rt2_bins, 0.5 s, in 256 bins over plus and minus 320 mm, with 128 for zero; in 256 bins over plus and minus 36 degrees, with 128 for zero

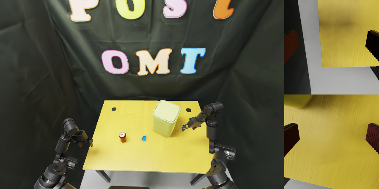R 493 -410 207, 17 10 -98, 20 -98 -7, 86. L 369 458 127, -2 -2 -100, -1 -100 2, 86. Camera -84 -62 1216, 70 4 -71, 3 -100 -3

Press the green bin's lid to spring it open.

0 144 154 199 137 47 216 0 128 129 128 128 128 128 0
